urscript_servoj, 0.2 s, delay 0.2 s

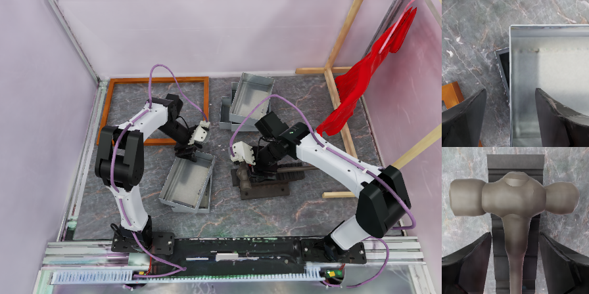R joints 40 91 71 -52 -25 -54, 217 -55 133, -8 51 -86, 99 15 0, 55. L joints -11 108 76 -62 45 96, 304 149 85, -19 -68 -70, -96 26 1, 55. Camera -165 30 998, 48 4 -88, 5 -100 -2
servoj([0.7032, 1.5831, 1.2320, -0.9078, -0.4444, -0.9442]) # right
rq_move(94) # right
servoj([-0.1920, 1.8864, 1.3214, -1.0906, 0.7781, 1.6760]) # left
rq_move(97) # left

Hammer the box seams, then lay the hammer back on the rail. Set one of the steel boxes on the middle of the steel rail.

rq_move(210) # right
servoj([-0.1920, 1.8864, 1.3239, -1.0906, 0.7781, 1.6760]) # left
rq_move(212) # left
